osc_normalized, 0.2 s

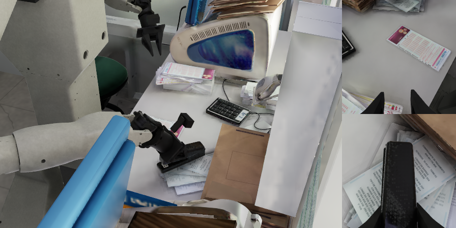R 449 -120 77, 41 48 -77, 76 -65 0, 30. L 239 247 176, 48 -67 -57, -82 -58 -2, 27. Camera 705 -997 989, -24 73 -64, 95 31 0

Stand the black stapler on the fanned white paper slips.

[0.079, 0.075, -0.068, -0.005, 0.004, -0.001, 0.70, 0.000, 0.000, 0.000, 0.000, 0.000, 0.000, 0.39]
